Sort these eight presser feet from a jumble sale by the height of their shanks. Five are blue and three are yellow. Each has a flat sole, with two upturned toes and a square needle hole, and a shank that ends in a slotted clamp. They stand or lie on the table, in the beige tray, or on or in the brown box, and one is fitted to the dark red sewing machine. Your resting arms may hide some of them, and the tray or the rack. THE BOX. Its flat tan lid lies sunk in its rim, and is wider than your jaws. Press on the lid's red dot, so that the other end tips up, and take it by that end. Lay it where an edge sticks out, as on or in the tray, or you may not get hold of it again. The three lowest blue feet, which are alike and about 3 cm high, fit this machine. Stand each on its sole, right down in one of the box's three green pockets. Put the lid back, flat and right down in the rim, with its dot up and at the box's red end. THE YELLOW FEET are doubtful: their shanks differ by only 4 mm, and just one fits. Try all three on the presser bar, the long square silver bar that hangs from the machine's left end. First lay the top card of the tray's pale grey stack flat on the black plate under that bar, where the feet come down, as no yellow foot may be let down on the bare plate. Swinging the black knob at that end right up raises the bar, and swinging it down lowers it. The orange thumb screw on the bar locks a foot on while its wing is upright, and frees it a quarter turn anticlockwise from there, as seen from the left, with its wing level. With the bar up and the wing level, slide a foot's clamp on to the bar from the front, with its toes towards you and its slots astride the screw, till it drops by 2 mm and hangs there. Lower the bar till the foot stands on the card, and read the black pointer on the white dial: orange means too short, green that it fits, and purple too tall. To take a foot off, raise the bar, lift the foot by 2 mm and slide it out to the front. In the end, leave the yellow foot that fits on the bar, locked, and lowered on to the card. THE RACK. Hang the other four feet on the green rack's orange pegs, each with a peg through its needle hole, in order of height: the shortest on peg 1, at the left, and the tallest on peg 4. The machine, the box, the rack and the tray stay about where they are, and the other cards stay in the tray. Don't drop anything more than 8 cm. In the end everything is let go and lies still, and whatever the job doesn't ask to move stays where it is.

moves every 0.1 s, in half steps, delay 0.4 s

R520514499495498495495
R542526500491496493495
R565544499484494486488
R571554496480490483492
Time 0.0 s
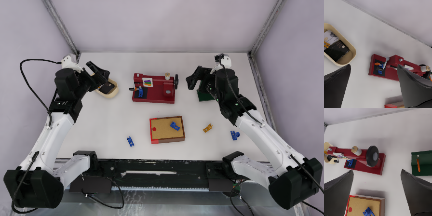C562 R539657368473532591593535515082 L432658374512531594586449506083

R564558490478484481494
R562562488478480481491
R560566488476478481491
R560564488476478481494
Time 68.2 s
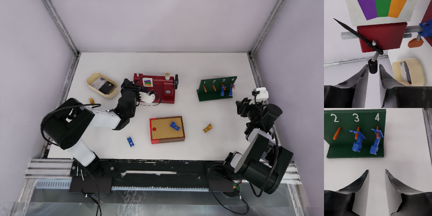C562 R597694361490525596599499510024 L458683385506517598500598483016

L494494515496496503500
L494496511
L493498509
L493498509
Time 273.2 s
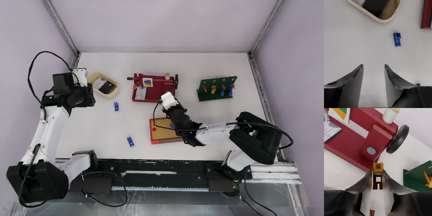C562 R516687359475514596584454528014 L416680356502575566600499498035

R546464488535452468490
R538470489535450466490
R531482492533446464490
R527498492530444460490
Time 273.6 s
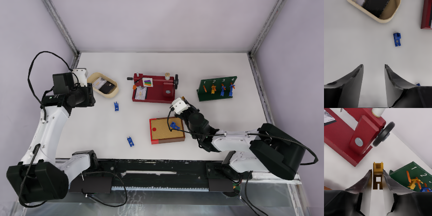C562 R528685357464508593574441534014 L416680356502575566600499498035

R521512493528442457490
R515518492528440457490
R511520493530436458490
R508512497534434460490
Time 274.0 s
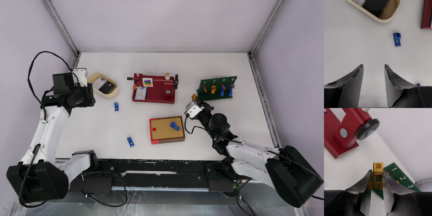C562 R541682358452502588559427534014 L416680356502575566600499498035

R504510503540434461490
R503500508546434462490
R499488522551436465490
R502486529551442467490
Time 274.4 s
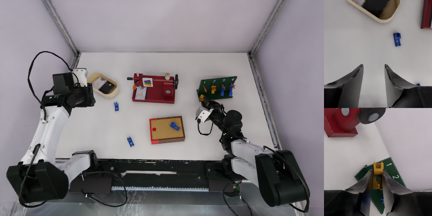C562 R551689359438510578538417541014 L416680356502575566600499498035

R499492522544450472490
R496506518531458478490
R492512513520468485490
R492516513512474489490
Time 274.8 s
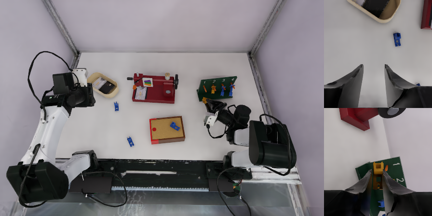C562 R555694362424513563515408537014 L416680356502575566600499498035

R494514511509482495490
R494510513504486499490
R494508515504488501490
R493502519504490503490
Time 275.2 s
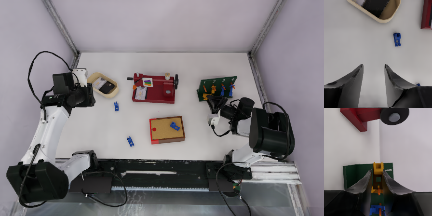C562 R555695366417514554500403526014 L416680356502575566600499498035

R491500521504490503490
R492500515504490503490
R492494513506492503490
R490490511506492501490
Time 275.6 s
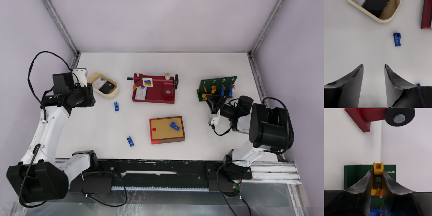C562 R555697368416516552498403525014 L416680356502575566600499498035

R491490507506492503490
R491492507506492503490
R491492507506492503490
R491492505504492503490
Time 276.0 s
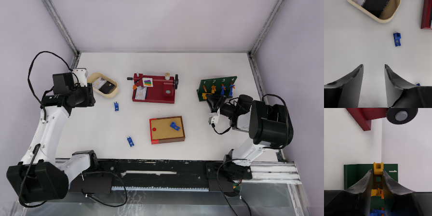C562 R555698369416516552498403526014 L416680356502575566600499498035

R492492503504494503490
R494494499
hold
hold
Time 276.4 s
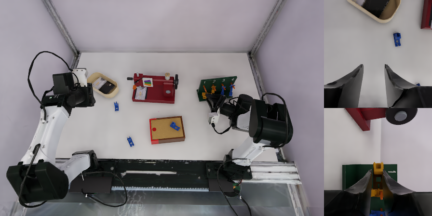C562 R555697370415515550498403524014 L416680356502575566600499498035

R500504498
R500504498
R502504498
R502504498
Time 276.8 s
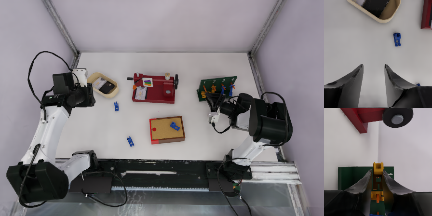C562 R554696370414513549498402522014 L416680356502575566600499498035

R502504498
R500504498
R500504498
R502504498
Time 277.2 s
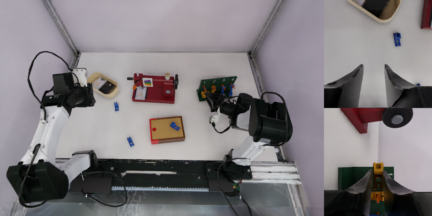C562 R554696370414513549498403523014 L416680356502575566600499498035

R500504502
R499506506
R497506510
R496504512498502500490
R496498516
R499494520504506499490
R501494520504506497490
R504492519506506497490
R506490517506506497490
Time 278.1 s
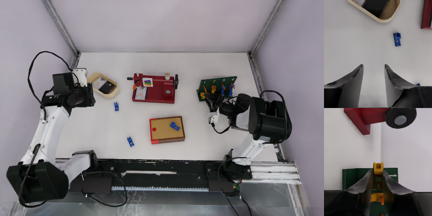C562 R553698369413514548499403526014 L416680356502575566600499498035

R506490515506504497490
R504492515504504497490
R504492513504504497490
R504492513
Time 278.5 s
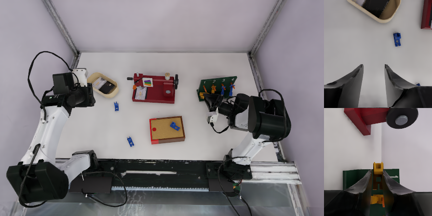C562 R553698370414514548499403526014 L416680356502575566600499498035

R503494508
R501496504
R500496502
hold
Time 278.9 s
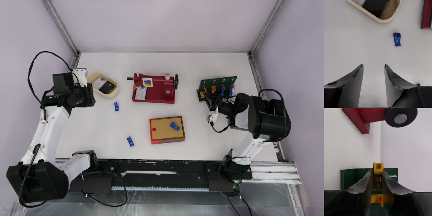C562 R553698371414514550499403525014 L416680356502575566600499498035

hold
hold
hold
R500496502
